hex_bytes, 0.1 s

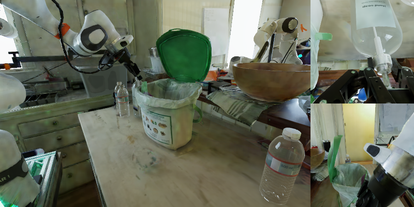R -94 136 813, 47 84 26, -47 -1 88, 33. Camera 369, -1 33 94, 100 3 0

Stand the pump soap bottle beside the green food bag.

8717927AF81B7F4822FFF
